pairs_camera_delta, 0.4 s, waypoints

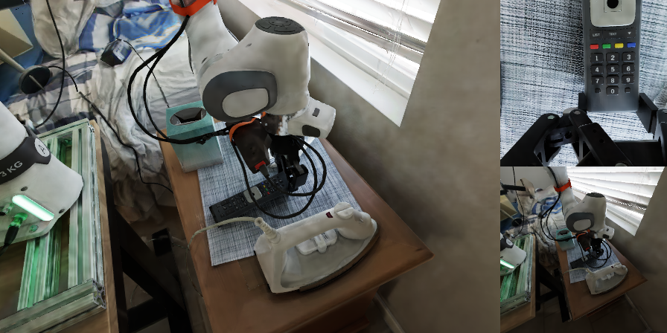R 85 29 655, 12 67 73, -37 -66 66, 52. Camera 542, -13 -67 -73

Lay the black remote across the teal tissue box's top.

position x=-45 y=-121 z=-84 rotation rx=+0.1 ry=-0.3 rz=-1.0 grip=-39
